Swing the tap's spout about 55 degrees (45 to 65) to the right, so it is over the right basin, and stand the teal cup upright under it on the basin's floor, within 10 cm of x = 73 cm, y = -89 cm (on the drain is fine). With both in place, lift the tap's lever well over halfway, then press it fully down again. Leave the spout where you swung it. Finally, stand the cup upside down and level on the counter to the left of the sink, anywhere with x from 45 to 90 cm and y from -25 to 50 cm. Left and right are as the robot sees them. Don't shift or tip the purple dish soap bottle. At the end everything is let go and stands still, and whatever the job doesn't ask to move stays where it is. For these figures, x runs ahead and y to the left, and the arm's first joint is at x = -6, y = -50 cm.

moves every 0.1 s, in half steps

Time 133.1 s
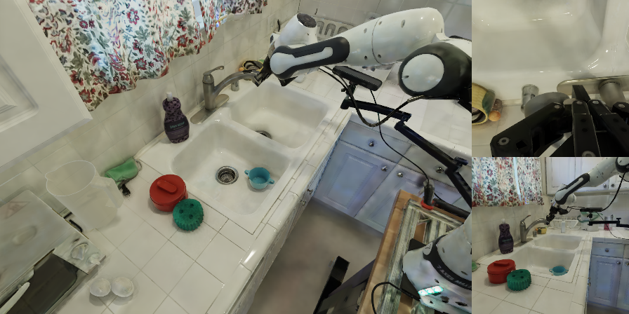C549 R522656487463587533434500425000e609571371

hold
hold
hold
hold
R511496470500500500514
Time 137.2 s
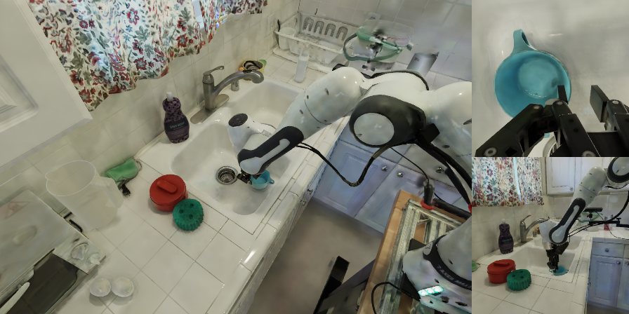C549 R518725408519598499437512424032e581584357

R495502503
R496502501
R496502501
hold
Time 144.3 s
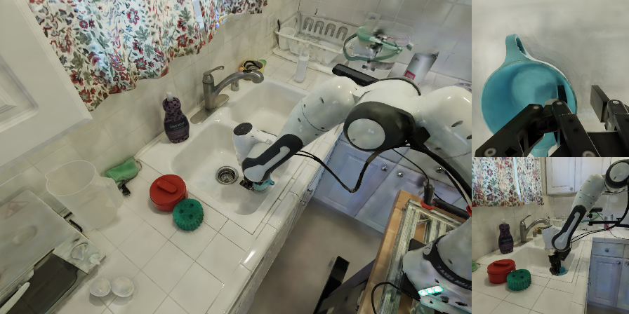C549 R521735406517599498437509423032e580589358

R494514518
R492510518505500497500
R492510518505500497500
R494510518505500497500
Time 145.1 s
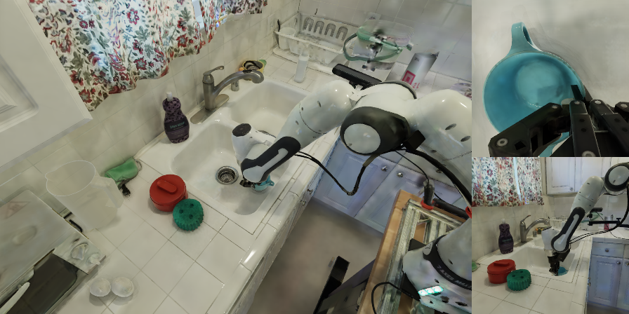C549 R520737409517599499437511423004e579592358

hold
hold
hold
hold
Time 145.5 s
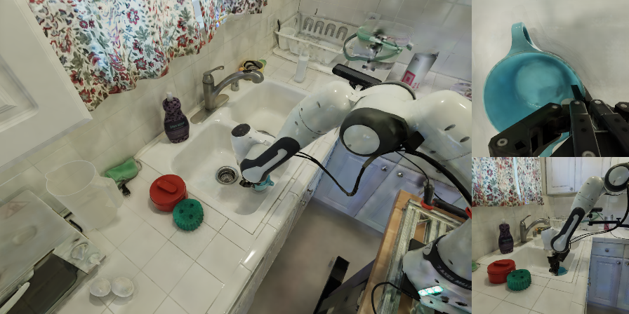C549 R520737409518598500437511423004e579592358

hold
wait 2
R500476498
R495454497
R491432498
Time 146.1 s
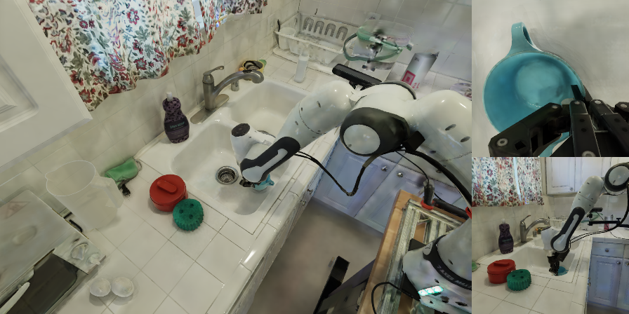C549 R520737409518598500437511423004e579592358

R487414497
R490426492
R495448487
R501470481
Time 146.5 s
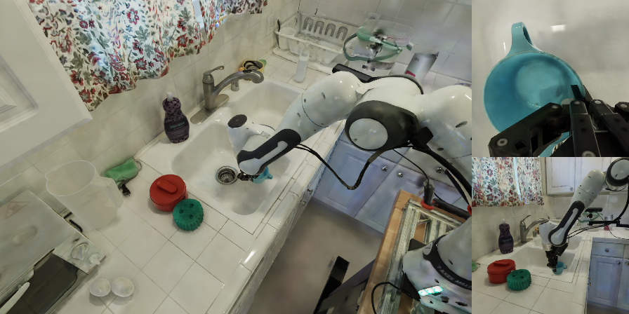C549 R517727411518598501437513424004e580587357

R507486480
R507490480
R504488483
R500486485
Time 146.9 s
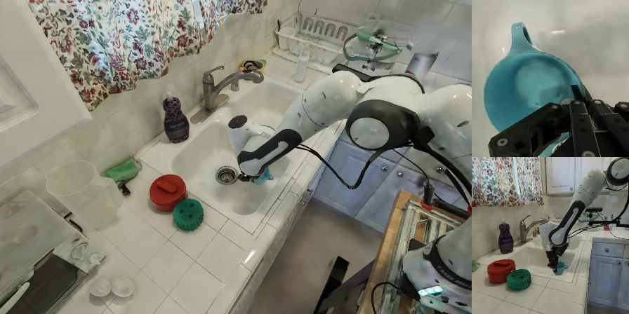C549 R518727410519598500437512423004e580586357

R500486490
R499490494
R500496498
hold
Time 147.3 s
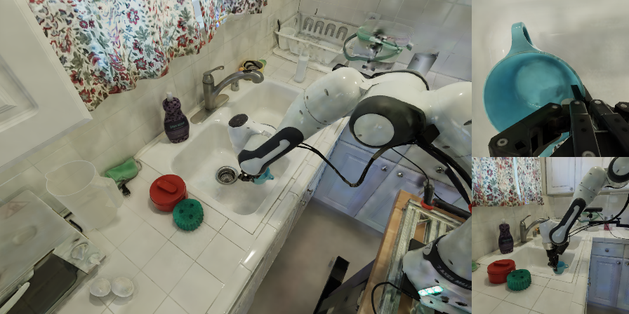C549 R518725409519598500437512423004e580584356

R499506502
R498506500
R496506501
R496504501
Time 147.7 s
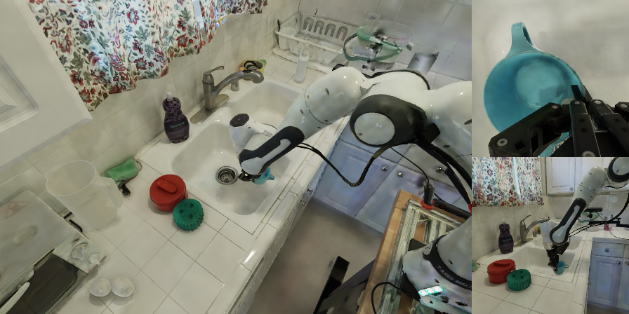C549 R519725409518598500437511424004e581583357

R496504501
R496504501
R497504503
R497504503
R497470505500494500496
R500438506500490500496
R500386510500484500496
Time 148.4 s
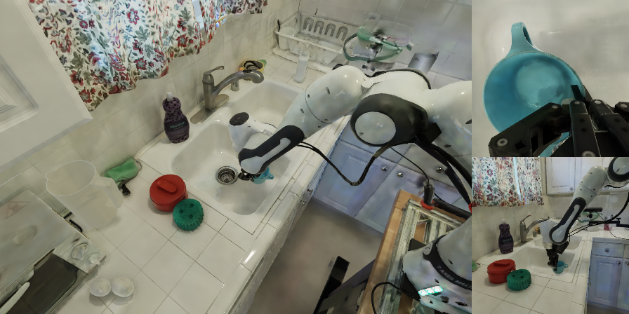C549 R517723409517599500438511423004e581581356

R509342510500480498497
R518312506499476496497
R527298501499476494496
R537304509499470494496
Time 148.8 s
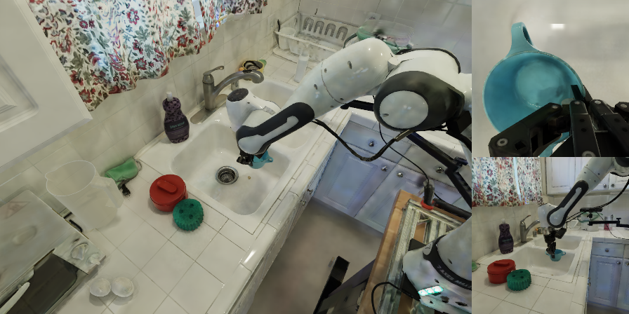C549 R516698413516599502446511416004e587569353

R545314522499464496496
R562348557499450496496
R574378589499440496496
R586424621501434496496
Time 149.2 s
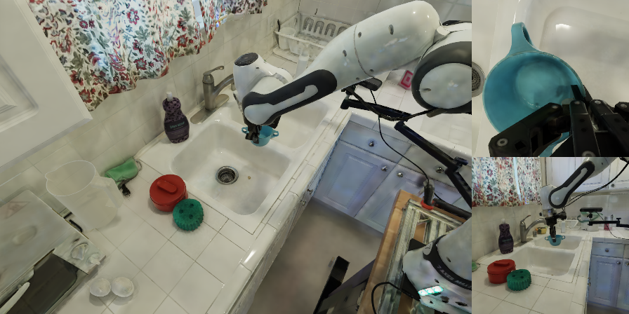C549 R522675422514599506469510406004e595557351

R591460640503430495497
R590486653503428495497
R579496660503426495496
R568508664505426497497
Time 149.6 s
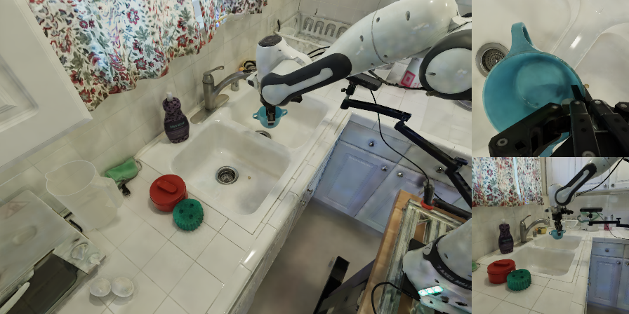C549 R537671443512599510504510401004e603557356

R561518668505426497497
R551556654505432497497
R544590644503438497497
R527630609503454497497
